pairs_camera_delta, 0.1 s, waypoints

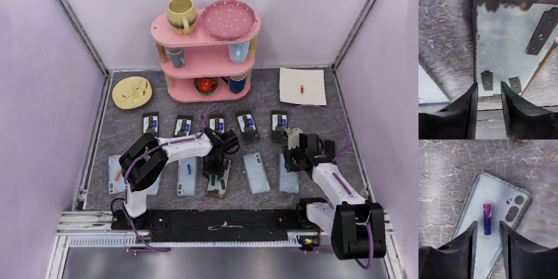R 321 96 1017, -11 -6 99, 96 -26 9, 27. L 17 148 1010, 4 45 89, 100 5 -7, 28. Camera 989, -4 -46 -89

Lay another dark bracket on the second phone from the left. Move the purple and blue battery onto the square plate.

R: position x=-1 y=+1 z=+4 rotation rx=+0.2 ry=+0.5 rz=+0.4 grip=+1 | L: position x=-2 y=+3 z=+6 rotation rx=-0.2 ry=-0.7 rz=+0.0 grip=+1
